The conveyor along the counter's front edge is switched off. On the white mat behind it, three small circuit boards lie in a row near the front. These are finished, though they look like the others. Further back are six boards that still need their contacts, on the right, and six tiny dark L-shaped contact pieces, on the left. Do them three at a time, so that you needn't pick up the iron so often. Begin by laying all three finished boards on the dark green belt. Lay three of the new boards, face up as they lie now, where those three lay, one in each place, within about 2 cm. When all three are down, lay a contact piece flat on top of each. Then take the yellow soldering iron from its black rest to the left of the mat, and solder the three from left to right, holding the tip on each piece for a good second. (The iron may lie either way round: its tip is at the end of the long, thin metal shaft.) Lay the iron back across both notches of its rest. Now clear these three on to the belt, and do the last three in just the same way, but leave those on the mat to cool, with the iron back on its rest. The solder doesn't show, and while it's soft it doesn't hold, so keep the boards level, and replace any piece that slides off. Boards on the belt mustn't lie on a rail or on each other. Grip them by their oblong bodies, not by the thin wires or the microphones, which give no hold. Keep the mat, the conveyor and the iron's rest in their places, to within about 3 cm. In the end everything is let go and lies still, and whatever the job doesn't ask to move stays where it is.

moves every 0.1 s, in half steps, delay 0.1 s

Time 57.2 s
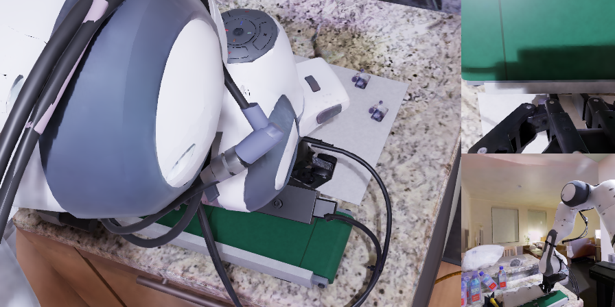C557 R490712372504599510407500537023e466556303

R508464520
R510450518
R511440514
R510436510
R508438506
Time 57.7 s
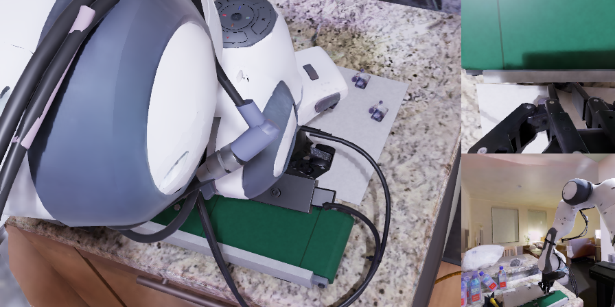C557 R490707374504599509407500537023e465554301

R508450503
R508464500
R507474499
R507480499
R507482499
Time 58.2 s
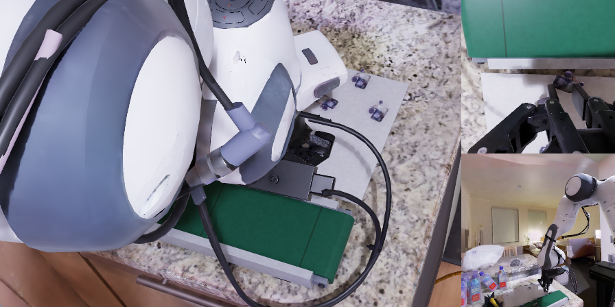C557 R490703375504599510407500537023e464552298

R507482499
R508482500
R506486500
R506492500
hold
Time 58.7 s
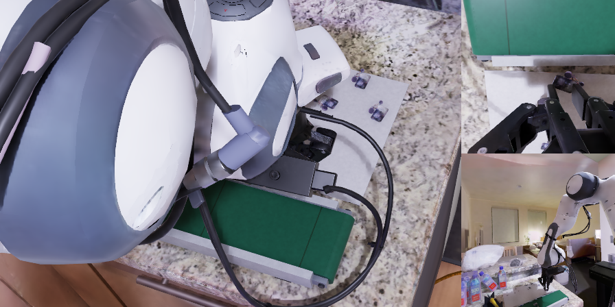C557 R490701375503599509407500537023e464551296

hold
R501504499
R501504499
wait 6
R490492490
R483482477497502500490
R469482455493502501490
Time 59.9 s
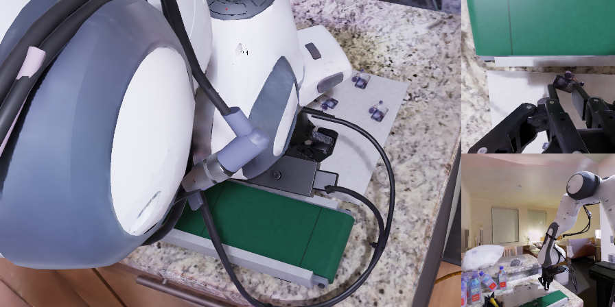C557 R490701374503600509407500537023e464550295

R463480440490504504490
R461482438490504504490
R466488443492506503490
R469492452493506504490
R475496460494506503490
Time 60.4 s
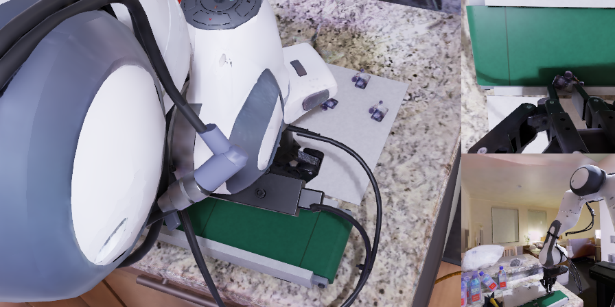C557 R485700364501600503407500536023e462548291

R477498469494506503490
R482502479496506501490
R484504487497506503490
R486508491499506501490
R489506494
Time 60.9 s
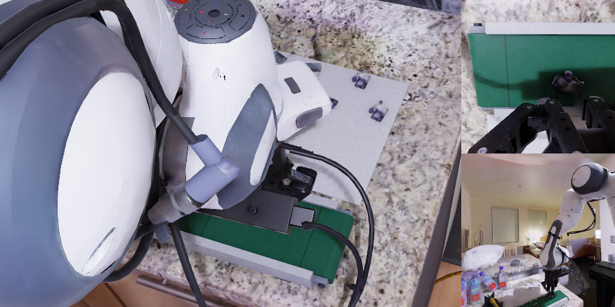C557 R483702360500600500407500537023e461547290

R490506499
R492506503
R491508506
R491508506
R491510506
R493510507
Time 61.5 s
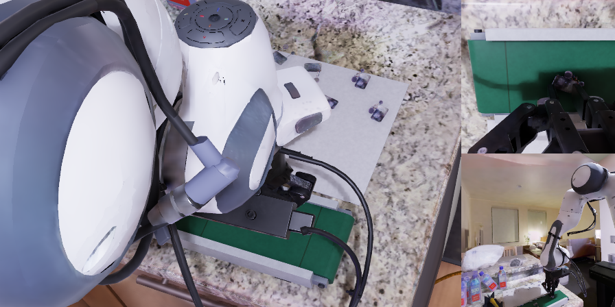C557 R482703359500600499407500537023e461547290

R493508507
R494508508
R493506510
R493506510
R493504510
R497504508
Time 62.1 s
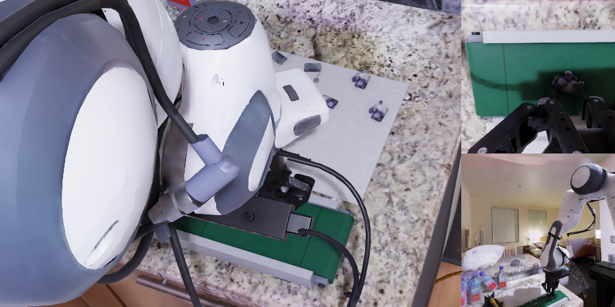C557 R482703359500600499408500538023e461548291

R500502506
R503502503
R504500501
R504500501
R504498501
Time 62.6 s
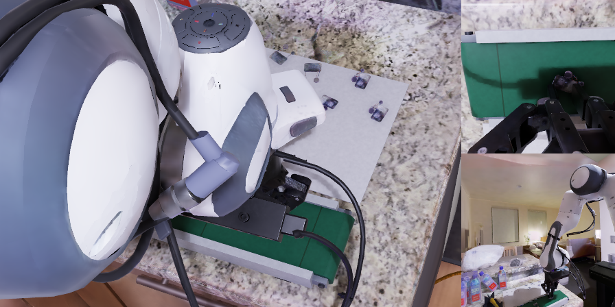C557 R481704360500600500408500539023e461548292

hold
hold
hold
hold
hold
R499500499499498499517
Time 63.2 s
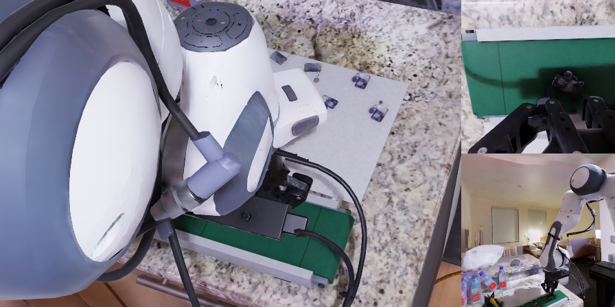C557 R482704360500600501408500539023e461548292

R500500497499498499517
R500500497499498499517
R500500497499500501508
hold
hold
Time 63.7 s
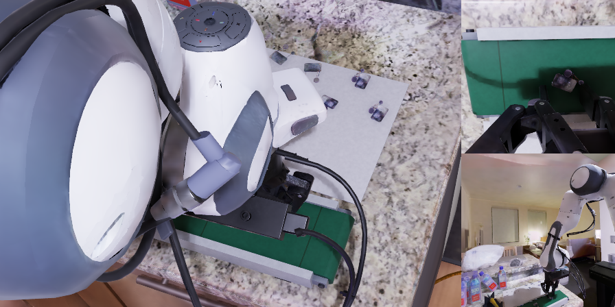C557 R482704360500600500408500539039e461548292

hold
hold
hold
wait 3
R499498501
R503480508
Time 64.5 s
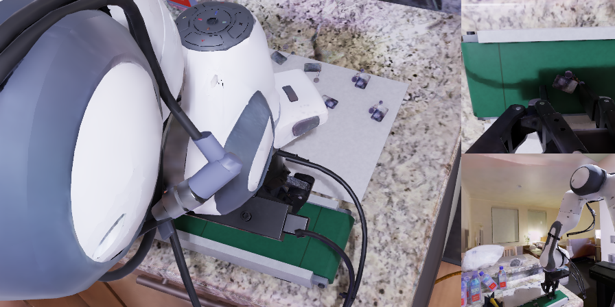C557 R482704360500600500408500540039e462548291

R507464513500500500500
R521462538501504499500
R534464560501508499500
R538472569500510497500
R544484578499514499500
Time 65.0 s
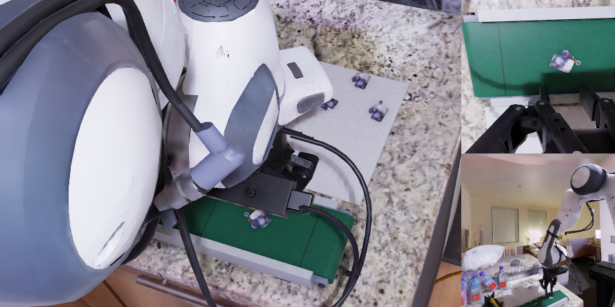C557 R485698367499600500409499541039e462548292

R548498582499516499500
R552508586499516499500
R553514591497516497500
R555514592497516497500
R555514595497516497500
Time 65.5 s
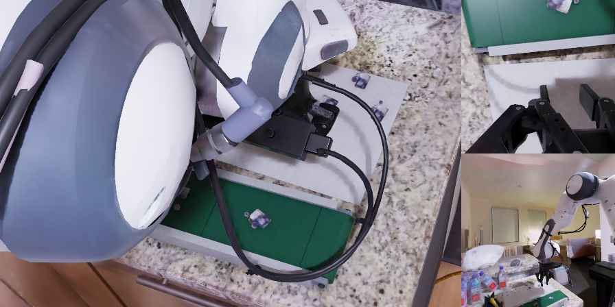C557 R492696382499600500412499547039e465553298

R555514595497516497500
R556514596497516497500
R553514591497516497500
R549528584497516497500
R544542572499516496500
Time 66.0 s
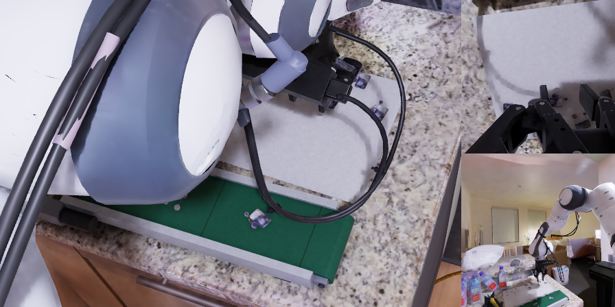C557 R500697397499600500415499553039e468560308

R535546558499514496500
R527552538499512496500
R518550524497510497500
R514544514499510496500
R513536510500508497500
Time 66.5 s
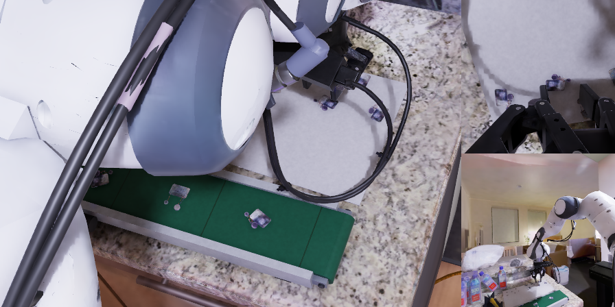C557 R503704404499600499418500557039e471567315

R511528509501508496500
R513524507501506496500
R511524509503506494500
R513520510503506494500
R513518510503506494500
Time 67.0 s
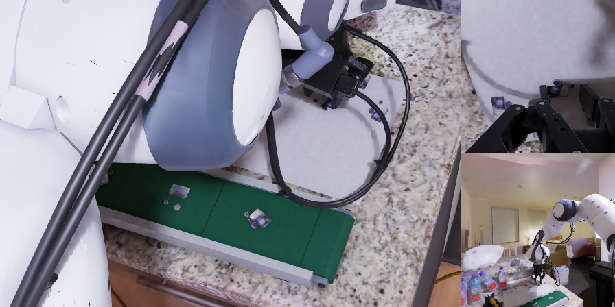C557 R503709404498600498419500559039e471571317

R513516510503504494500
R513516510503504494500
R511516509503504494500
R511514509504504493500
R511514509504504493500
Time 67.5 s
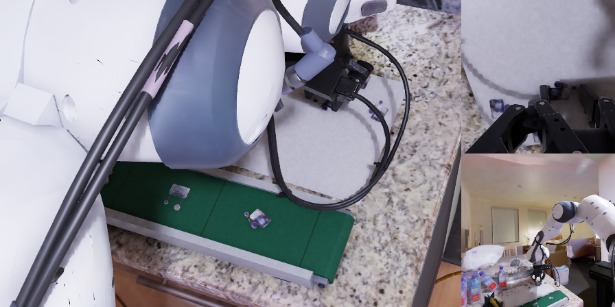C557 R503710404498600497419500559039e472572318

R511510509504504493500
R511510509503504494500
R511508509503504494500
R511508509503504494500
R510506507503504494500
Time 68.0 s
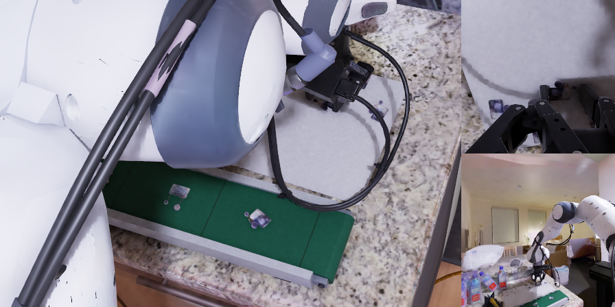C557 R504711404498600498420500560039e472572318

R507504504
R504502501
hold
hold
hold
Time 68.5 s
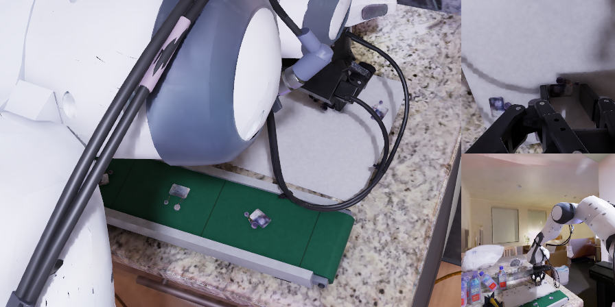C557 R505712405500600499421501561039e471573319

hold
hold
hold
hold
hold
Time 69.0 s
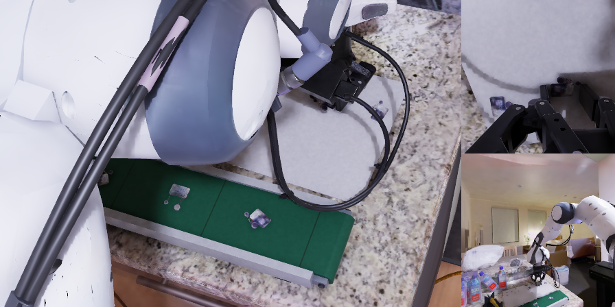C557 R505712405501600499421501561039e471573319

R499500499500500500461
R499502499500500500461
R499502499500500500465
R499502496500500500474
R499504496500500500479
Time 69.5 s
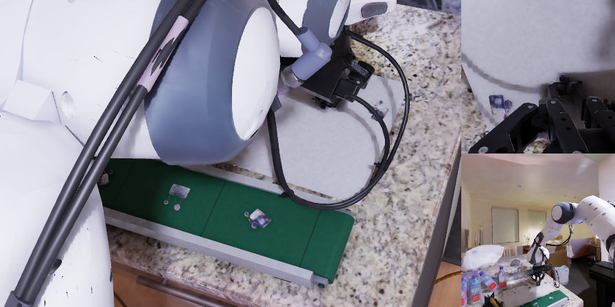C557 R505711405501600499420501561021e471573319

R499502496500500500479
R497486492500496500479
R496470490500494500490
R483462463499484501490
R472456440500474503490
R471458442500476503490
R466464435501476504490
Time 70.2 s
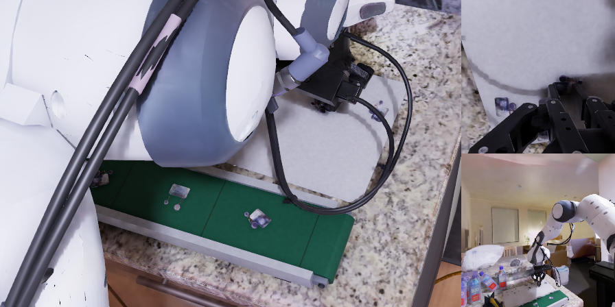C557 R504709401502600498416503555021e470570317

R466470438503476503490
R468478442504476504490
R473484448504478504490
R476488456503480503490
R482490465503482503490
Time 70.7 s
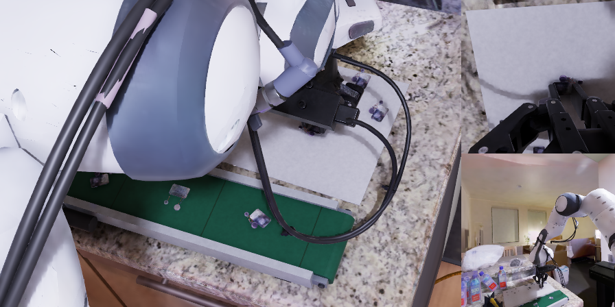C557 R500709392501600498411502546021e469564312

R485488473503486503490
R487492482503488503490
R492494489503490503490
R493494493503490503490
R496494496503492503490
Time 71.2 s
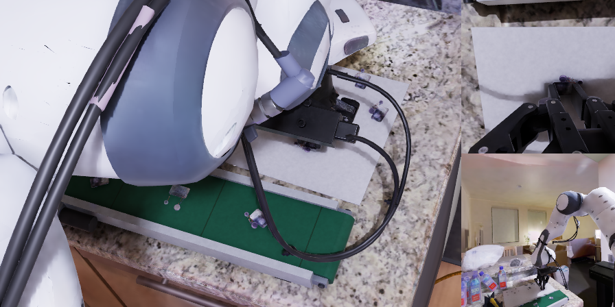C557 R498711388501600498409502541021e469563311

R496494499503492503490
R497494500503494503490
R499496501503494503490
R497496503503494503490
R497496503503494503490
R499496504503494503490
R499496504503496503490
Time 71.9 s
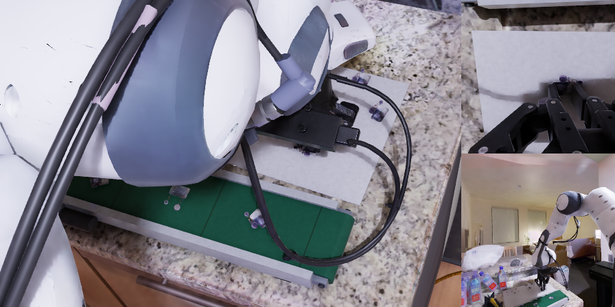C557 R497711388501600498408501540021e470563311

R500496503
R499496501
R499496501
R497496500
R497496500
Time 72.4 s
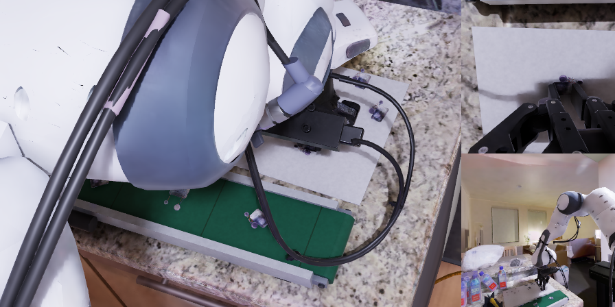C557 R498711388500600499408500539021e470563310

hold
hold
hold
hold
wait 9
R500500500500498500518
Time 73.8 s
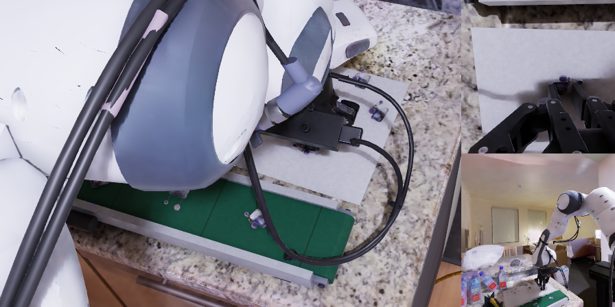C557 R497711388500600500408500539021e470563310

R500500500500498500518
R500500500500500500518
R500500500500500500510
hold
hold
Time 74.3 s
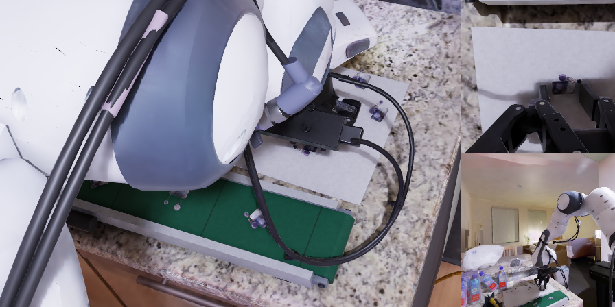C557 R497711388500600500408500539039e470563310

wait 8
R500482506
R500466511500496500500
R503464540500490500500
R505468565497484500500
R505478576497484500500
R510492592497482500500
